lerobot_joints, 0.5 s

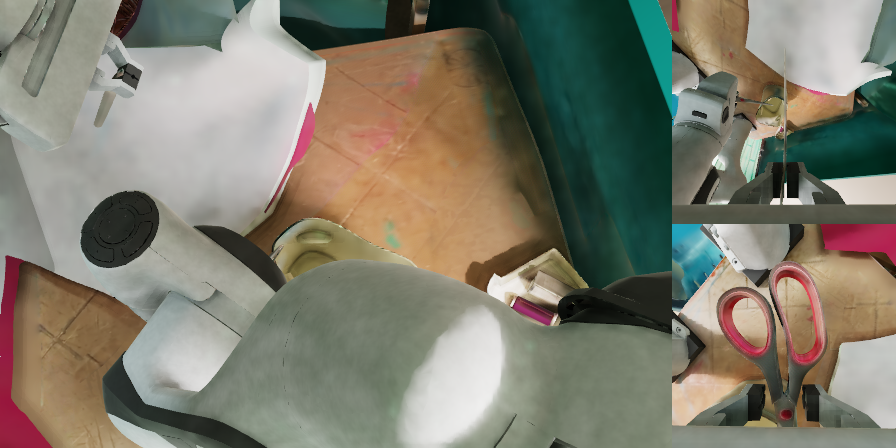R joints 31 -14 18 -160 2 141 -43, 244 61 190, -2 -11 -99, 70 70 -9, 31. L joints -2 -13 4 -126 -38 93 -13, 426 86 416, -25 -64 -73, 93 -37 0, 2. Camera -5 -40 1053, 37 -6 -93, -17 -99 0
{"right_j1.pos": 31.1, "right_j2.pos": -13.7, "right_j3.pos": 17.6, "right_j4.pos": -159.5, "right_j5.pos": 1.9, "right_j6.pos": 140.7, "right_j7.pos": -43.4, "right_grip.pos": 40, "left_j1.pos": -2.1, "left_j2.pos": -12.6, "left_j3.pos": 3.9, "left_j4.pos": -126.3, "left_j5.pos": -38.4, "left_j6.pos": 92.8, "left_j7.pos": -12.6, "left_grip.pos": 2}

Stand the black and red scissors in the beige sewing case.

{"right_j1.pos": 33.7, "right_j2.pos": -26.8, "right_j3.pos": -0.3, "right_j4.pos": -167.6, "right_j5.pos": 18.4, "right_j6.pos": 131.8, "right_j7.pos": -72.5, "right_grip.pos": 0, "left_j1.pos": -2.1, "left_j2.pos": -12.6, "left_j3.pos": 3.9, "left_j4.pos": -126.3, "left_j5.pos": -38.4, "left_j6.pos": 92.8, "left_j7.pos": -12.6, "left_grip.pos": 0}
